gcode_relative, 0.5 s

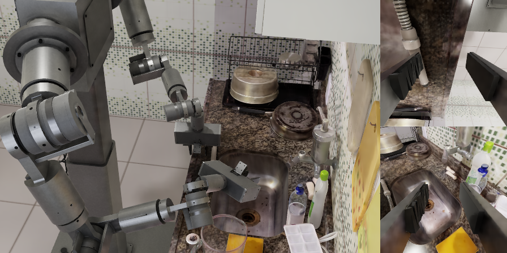R 580 -195 269, 51 70 -50, 81 -59 0, 37. L 380 116 77, -1 31 -95, -100 -4 0, 52. Base. Camera 558 -1423 1447, -11 77 -63, 99 14 0

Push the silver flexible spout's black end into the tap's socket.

T1 G91 G1 X0.0 Y0.0 Z0.0 A0.0 B0.0 C0.0 S35.6
T2 G91 G1 X0.0 Y0.0 Z0.0 A0.0 B0.0 C0.0 S50.7
M100 (base) 23.2 -6.1 0.0
